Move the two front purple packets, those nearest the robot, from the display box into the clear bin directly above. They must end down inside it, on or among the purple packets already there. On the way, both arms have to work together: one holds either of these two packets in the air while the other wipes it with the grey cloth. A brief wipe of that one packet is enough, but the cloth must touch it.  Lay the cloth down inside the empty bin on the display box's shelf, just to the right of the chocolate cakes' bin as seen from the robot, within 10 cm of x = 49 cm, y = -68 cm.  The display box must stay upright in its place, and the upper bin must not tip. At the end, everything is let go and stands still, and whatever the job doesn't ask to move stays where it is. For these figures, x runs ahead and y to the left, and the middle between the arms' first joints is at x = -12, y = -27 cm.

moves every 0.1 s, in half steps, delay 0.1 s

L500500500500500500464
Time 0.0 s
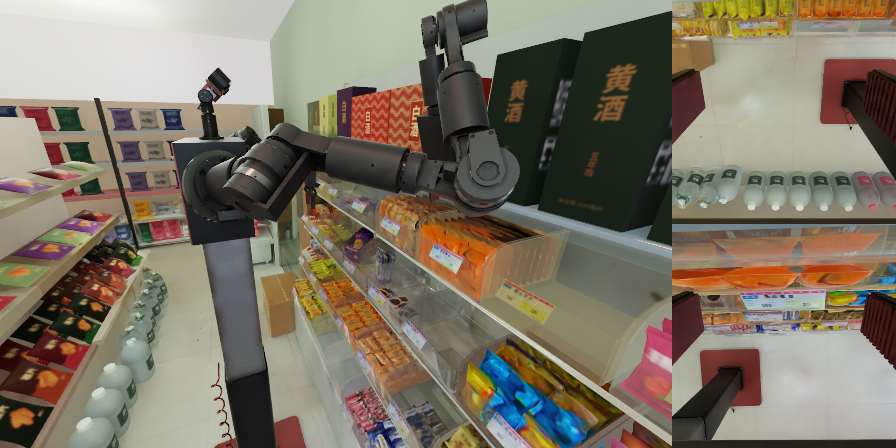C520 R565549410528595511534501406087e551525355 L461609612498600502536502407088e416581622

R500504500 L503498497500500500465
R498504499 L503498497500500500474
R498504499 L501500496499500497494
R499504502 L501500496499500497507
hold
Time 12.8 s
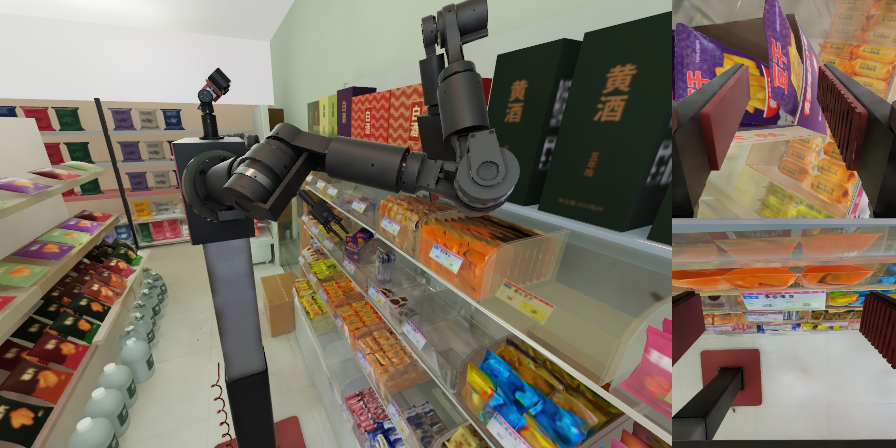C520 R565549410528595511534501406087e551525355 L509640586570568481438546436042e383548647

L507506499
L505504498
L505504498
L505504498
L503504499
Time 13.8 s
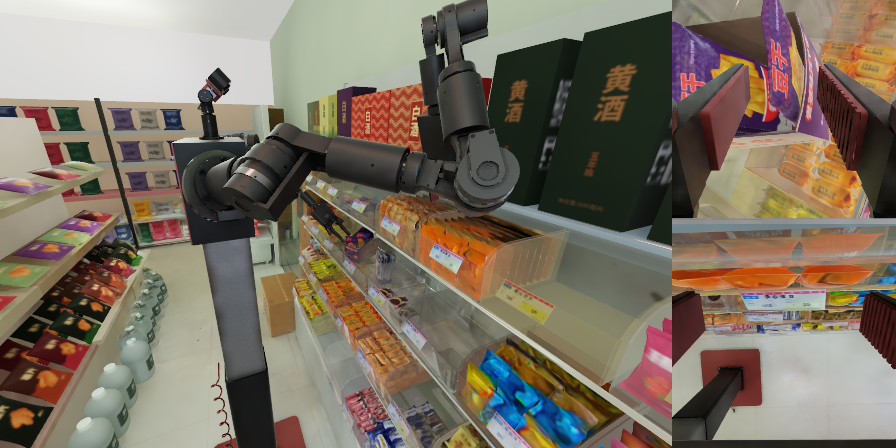C520 R565549410528595511534501406087e551525355 L511642586570568481438546436042e384550647

L504504500
L504502500
L503504499
L501504498
L501502498500500500495
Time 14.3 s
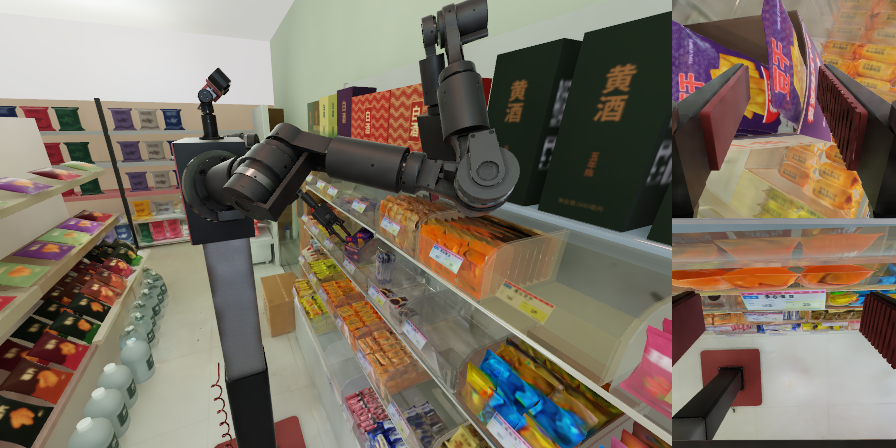C520 R565549410528595511534501406087e551525355 L511643586570569481438546436041e385551646

L500500500500500500495
L500500500500500500490
L500500500500500500490
L500500500500500500490
L500500500500500500490
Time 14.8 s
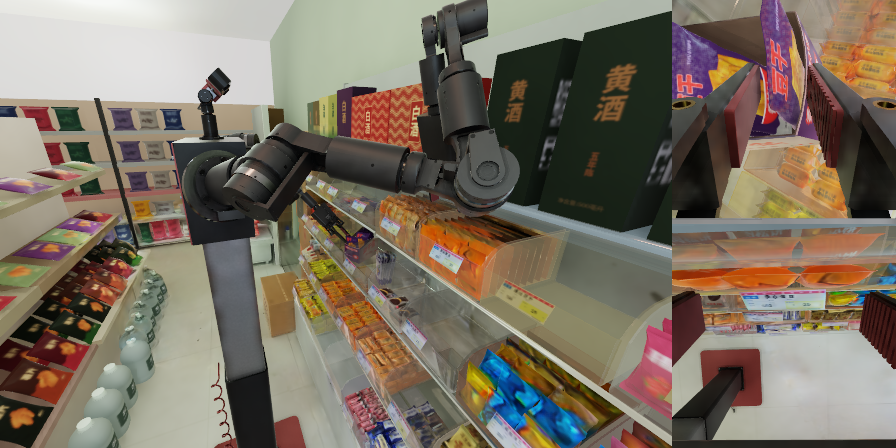C520 R565549410528595511534501406087e551525355 L512643586570569481438546436024e385551646

L500500500500500500490
L500500500500500500490
L500500500500500500492
L500500500500500500493
L500500500500500500495
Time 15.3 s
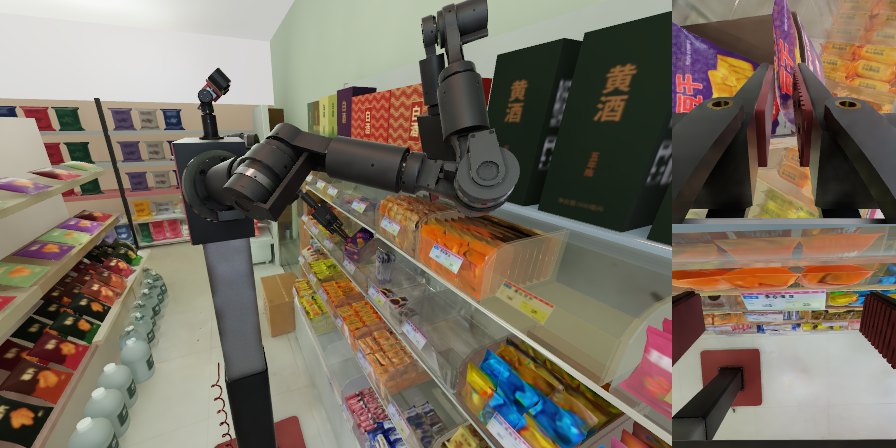C520 R565549410528595511534501406087e551525355 L511643586570569481438546436006e385551646

L500500500500500500495
hold
hold
L500500500500500500505
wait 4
L489484489511500489500
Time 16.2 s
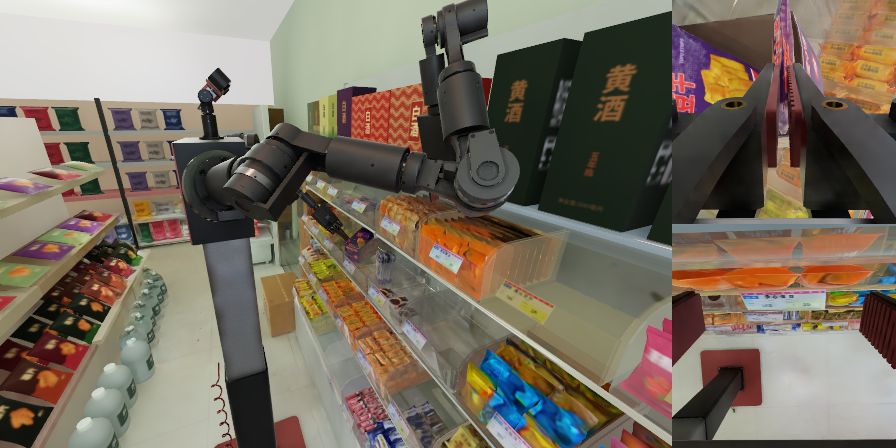C520 R565549410528595511534501406087e551525355 L512642586571568482439548437004e380555644

L479468477522500478500
L464468466524502473500
L458472466521504470500
L463482474515504478500
L468494483510502485500
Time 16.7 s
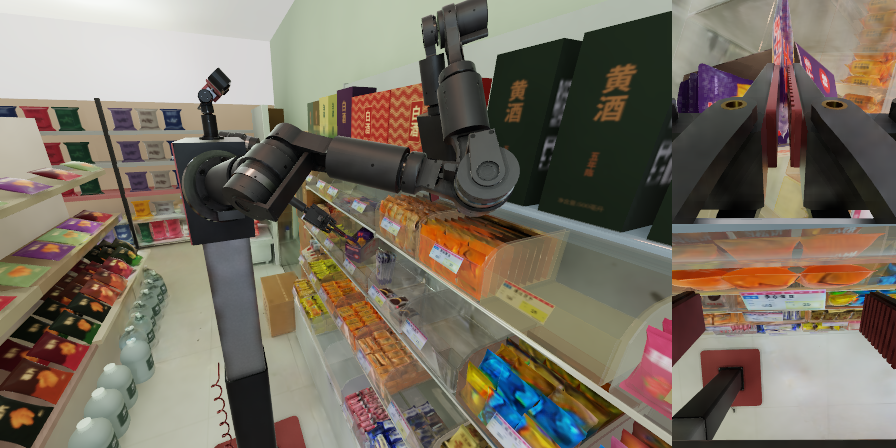C520 R565549410528595511534501406087e551525355 L504635579585553491450571450004e366565635

L474492483509502488500
L474494483509502488500
L478494485509502488500
L476494486508502490500
L476494486506504491500
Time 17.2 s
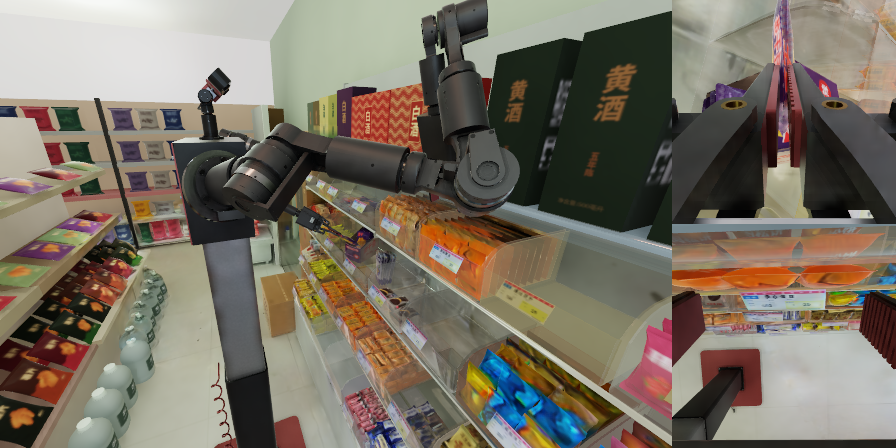C520 R565549410528595511534501406087e551525355 L499632575590544492457580457004e354569627

L475494488506504491500
L476496490507502492500
L478496489505502493500
L482496491505502493500
L485496490506500496500
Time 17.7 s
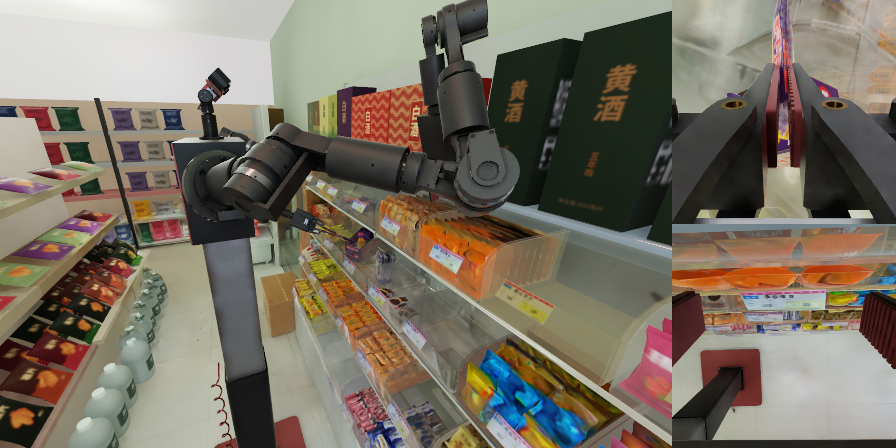C520 R565549410528595511534501406087e551525355 L494630572592538492462584461004e347570622

L488498487505498498500
L490498487503496499500
L492496488503498497500
L492496488503498497500
L493498491e486510477
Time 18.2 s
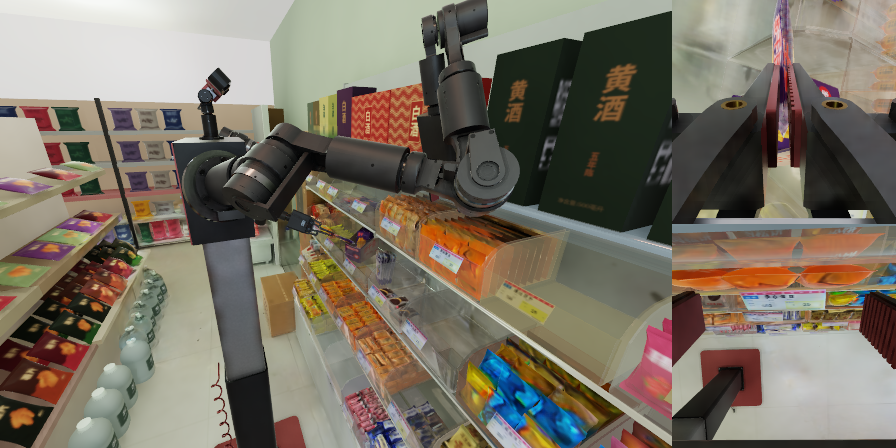C520 R565549410528595511534501406087e551525355 L492630570593537495464586465004e344571619

L493500491502498501500e486510477
L494500493503496499500
L494498493
L494498493
L496498494503498499500
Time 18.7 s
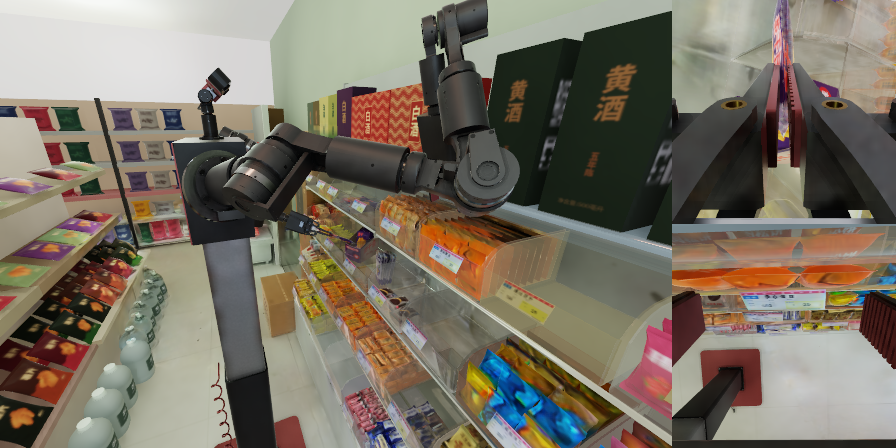C520 R565549410528595511534501406087e551525355 L490630568593536498466587466004e342573614

L498498495
L496500494
L498500495
L498500495503500499500
L497498497
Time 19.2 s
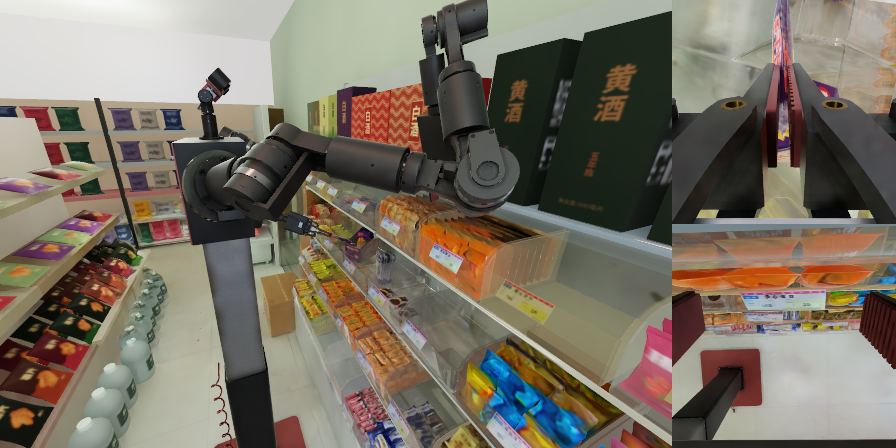C520 R565549410528595511534501406087e551525355 L489629567594535499467588467004e341574613

L495498496
L495500496500498500500e490504483
L497500497e490506481
L497500497501498498500
L497500497
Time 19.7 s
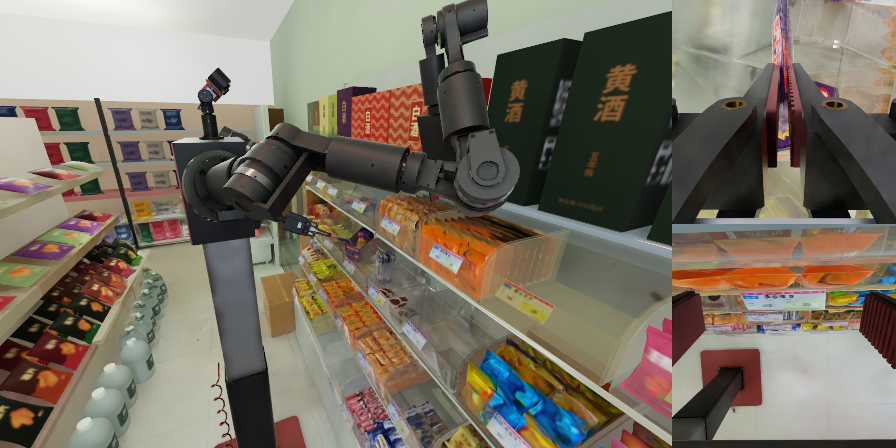C520 R565549410528595511534501406087e551525355 L489629566594534500468589467004e340575610

L498500495
L497500497
hold
hold
hold
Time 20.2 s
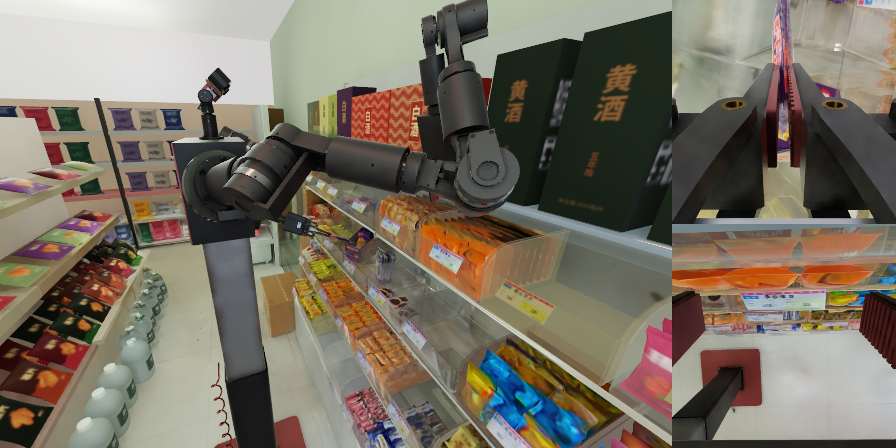C520 R565549410528595511534501406087e551525355 L488629565594534500468589468004e340576610

hold
L503496499502498501500e501506496
L509492499501496498500e510512496
L516486498495492496500e520518497
L523480496495490496500e533526498
L525478493495486496500e544534498
L525478491493484495500e553538496
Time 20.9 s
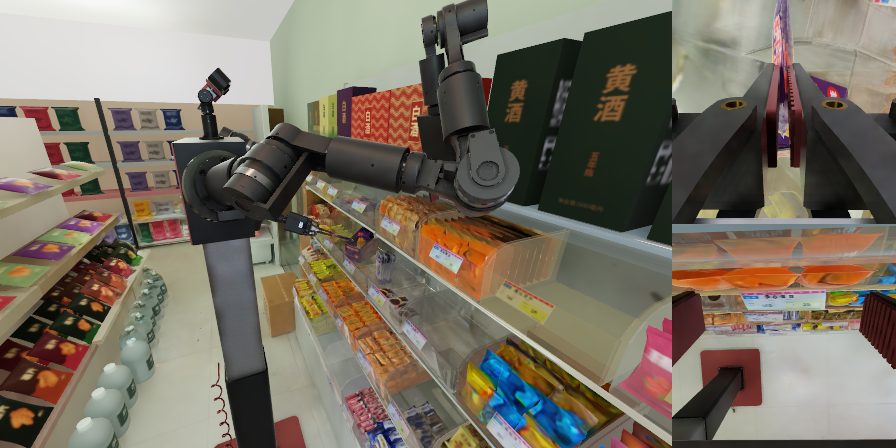C520 R565549410528595511534501406087e551525355 L492626565594533508472589464004e346580609

L522482487493484497500e562540495
L519486486496484500500e571540494
L512492481496484505500e579540491
L504498478497484507500e584538489
L498502478501486509500e587534487
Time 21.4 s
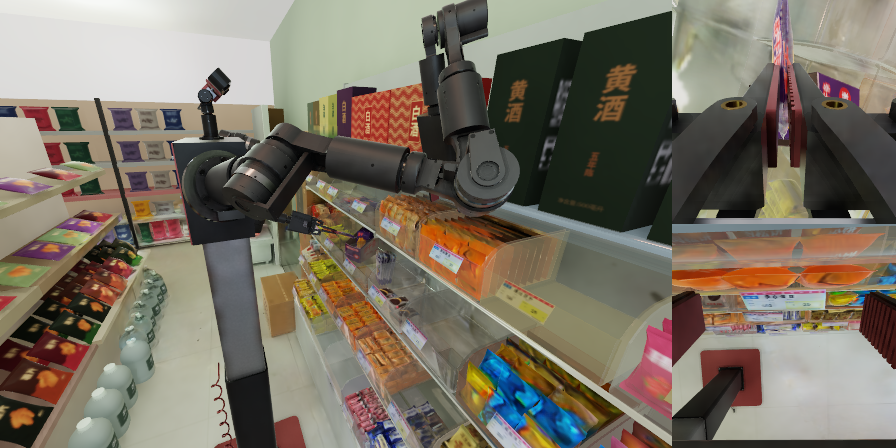C520 R565549410528595511534501406087e551525355 L495624563591535522477587457004e364590607

L490506477504488510500e590530486
L482508480507490514500e590524484
L477508482511492515500e588518484
L474506485514494514500e585514482
L471502491516496513500e580508483
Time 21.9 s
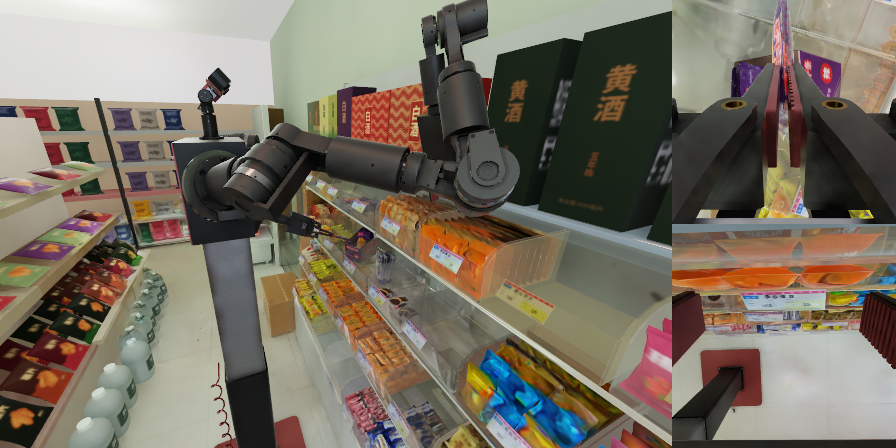C520 R565549410528595511534501406087e551525355 L488627559582544535469588463004e387596603

L473498498518498514500e573504484
L475496503519498512500e567502484
L477494504518498509500e558500484
L481492503517500507500e546498486
L488492504511500504500e534498490
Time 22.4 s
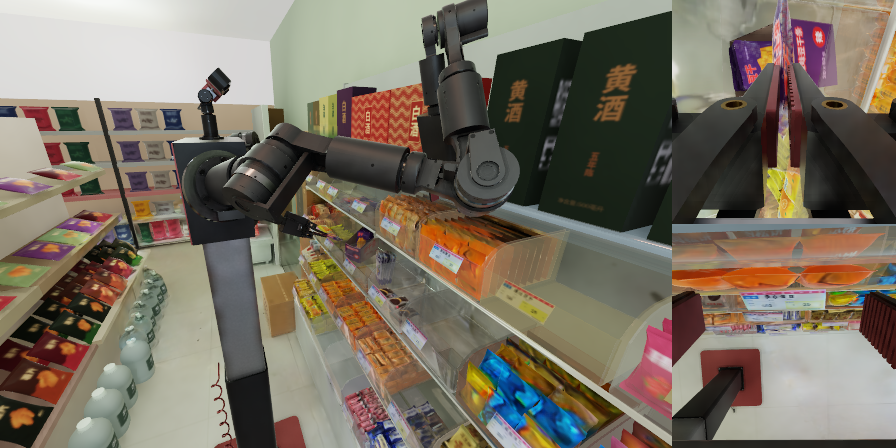C520 R565549410528595511534501406087e551525355 L482626561578546544461589477004e400597599

L494494504506500502500e519498495
L497496501e508500497
hold
hold
hold
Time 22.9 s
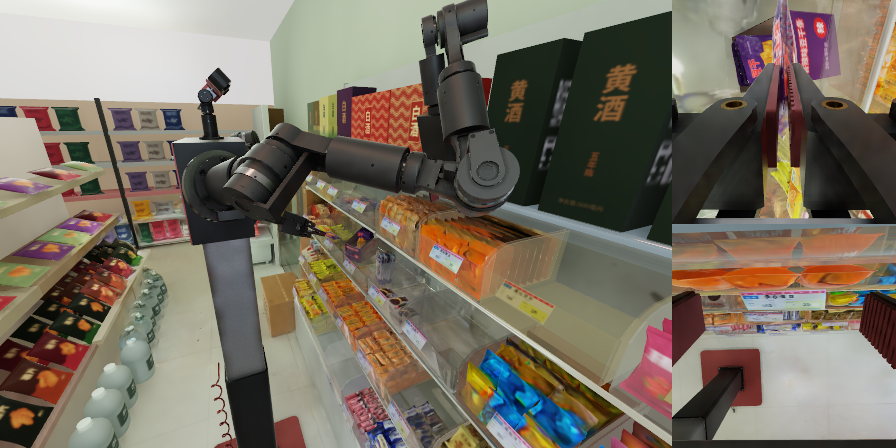C520 R564549410528595511534501406087e551526360 L481626561577546544460589478004e403596599

hold
R490506520502498501500e503506514
R461518571507490505500e507516552
R423524628510478508500e508522598
R393520655510468506500e505516627
R387510642507466503500e499502627
R414502595504474500500e494494590
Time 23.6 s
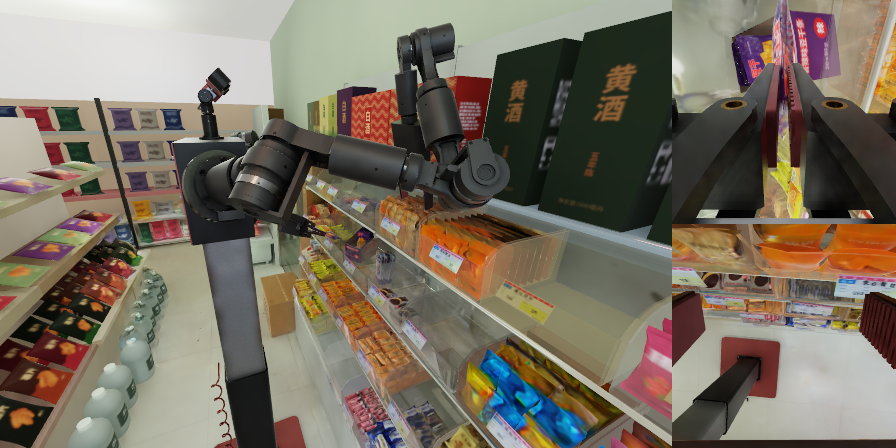C520 R544553440520595522551509415087e552528375 L481626561577546544460589478004e403596599

R460498540501488498500e496494542
R490498509
hold
hold
hold
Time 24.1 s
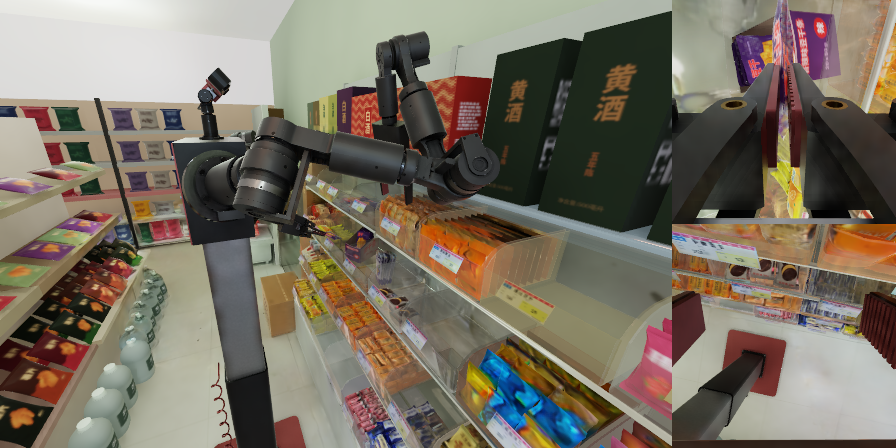C520 R541553443520595523554509416087e551528385 L481625561577546544460589478004e403596599

R498502510e500502506
R491506538502504505500e496506526
R481510574505508509500e490510552
R469516608506510511500e481508579
R457522634503510508500e471506600
R449530650500512504500e459498619
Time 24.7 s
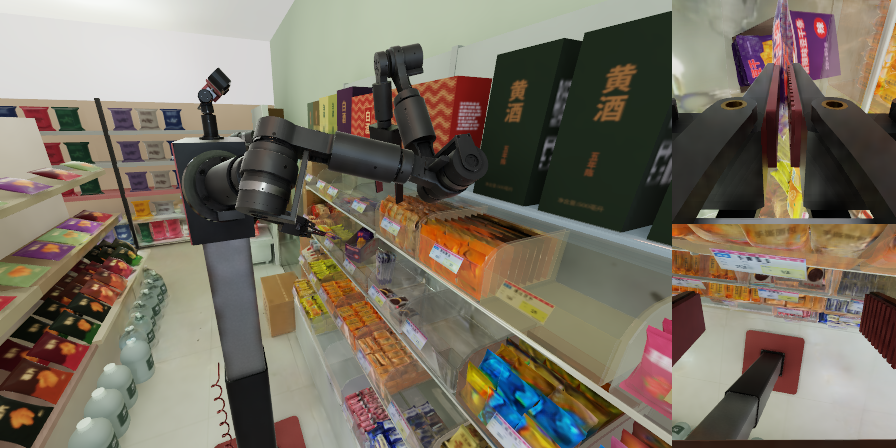C520 R534557468516596524545515412087e545528402 L481625561577546544460589478004e403596599

R440538659498514495500e444490628
R439542659496512483500e431482630
R441542653496510473500e419474627
R447534643500510461500e410468617
R457522629504506452500e404466604
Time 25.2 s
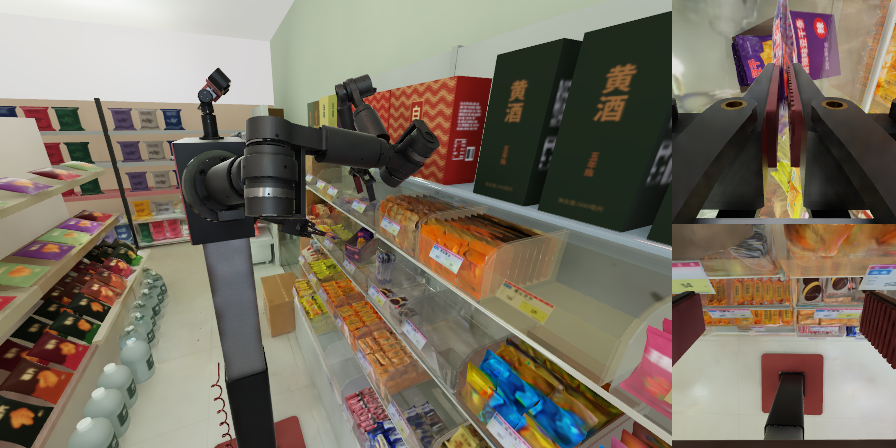C520 R522567506539590520535506406087e528524430 L481625561577546544460589478004e403596599

R468504617507502449500e404466589
R477488601510498448500e409468571
R482476583512496453500e422472555
R484472562510496463500e439478538
R490478537507498477500e461486523
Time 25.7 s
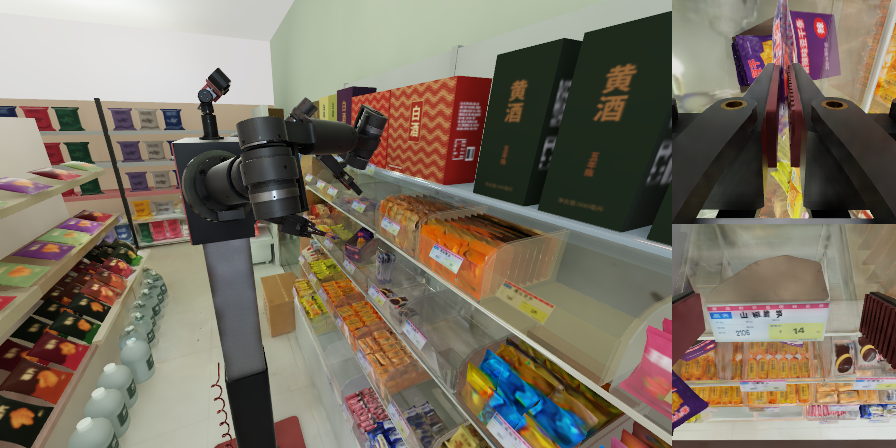C520 R517563527570566528536501407087e511518445 L481625561577546544460589478004e403596599

R494490515504498491500e483494510
R499498504
hold
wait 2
R523518512e505508498
R573558534e525530486
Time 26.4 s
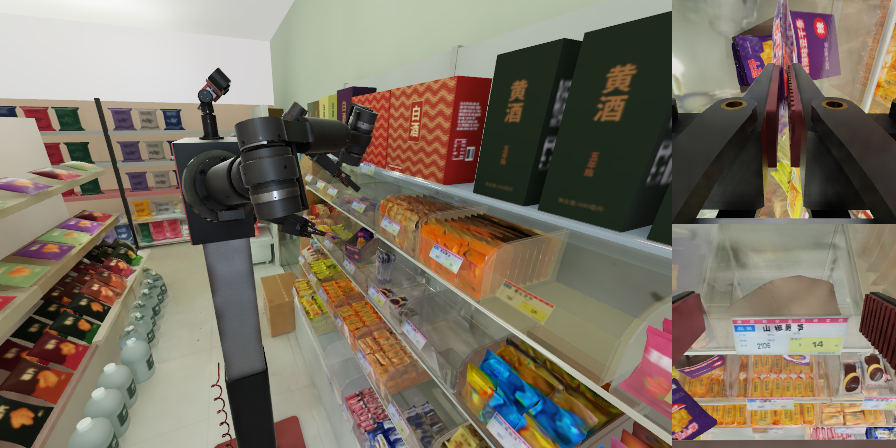C520 R520565531571564530538502407087e510519445 L481625561577546544460589478004e403596599

R615592540e538546476
R604582526e532540478
R553542508e513520490
R513510501
hold
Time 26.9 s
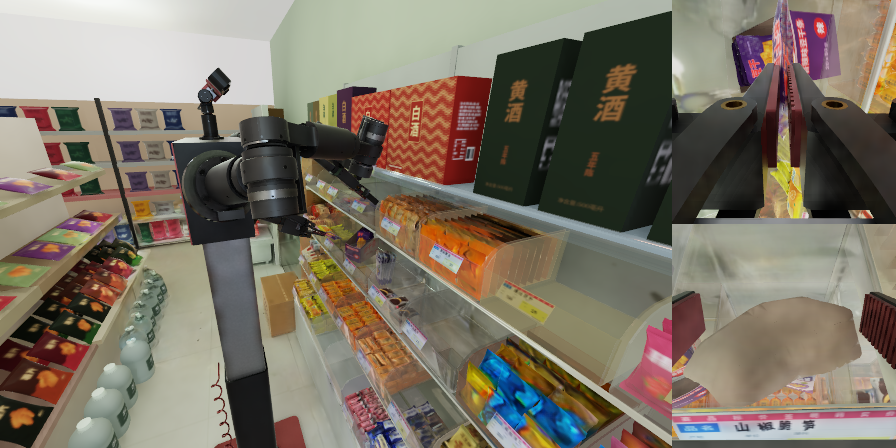C520 R537578535571564528536501407087e515524442 L481625561577546544460589478004e403596599

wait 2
R506510502496500505500
R513520505495500513500
R517524505494502515500
R516520504495502513500
R513520505497502514500
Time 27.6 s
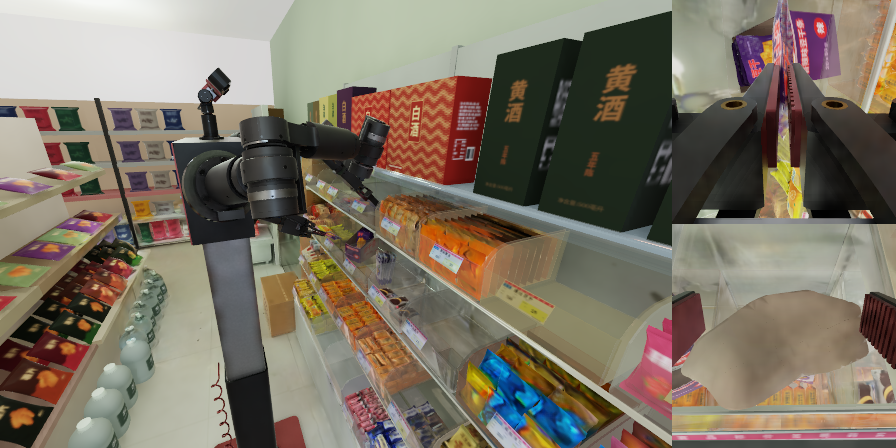C520 R539581537565571526537500407087e515524442 L481625561577546544460589478004e403596599

R513522505496500516500
R516524504494500515500
R516520504495502513500
R509520504497502507500
R506518502498502506500
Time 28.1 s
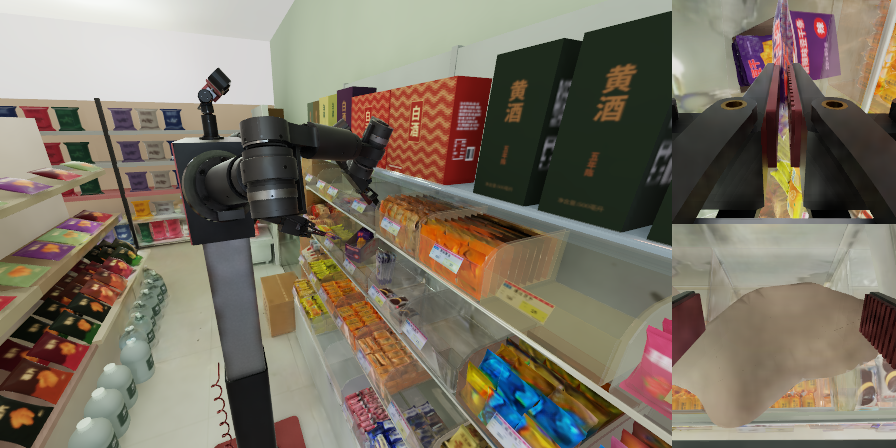C520 R543587538558579522536500407087e515525442 L481625561577546544460589478004e403596599

R506518502
R506516502499500504500
R504516501
R504514500500500504500
R504512501
